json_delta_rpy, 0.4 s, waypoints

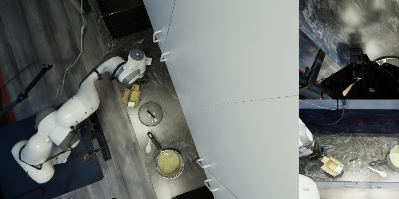R 660 215 118, -14 -21 -97, 81 -59 1, 0. Camera 662 19 1404, 2 6 -100, 93 -36 0

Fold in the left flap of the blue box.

{"arm": {"position": {"x": -17.1, "y": -13.7, "z": 33.8}, "rotation": {"roll": 1.9, "pitch": -0.3, "yaw": 1.4}}}
